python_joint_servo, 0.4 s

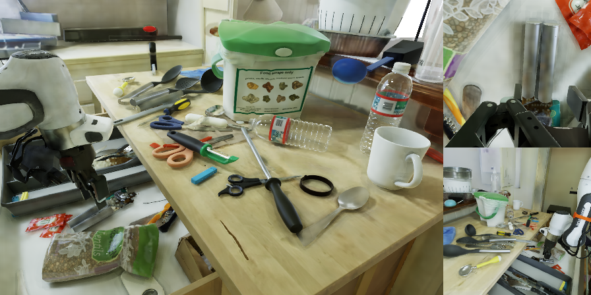R joints -5 17 0 -158 5 183 -16, 407 -50 -142, 13 -2 -99, -9 100 -3, 56. Camera 185 -632 313, 66 58 -47, 68 -74 5
arm.servo_j([-0.089, 0.303, -0.006, -2.758, 0.094, 3.200, -0.284])
arm.gripper.move(0.056)

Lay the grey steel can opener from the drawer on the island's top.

arm.servo_j([-0.112, 0.317, 0.011, -2.751, 0.092, 3.209, -0.282])
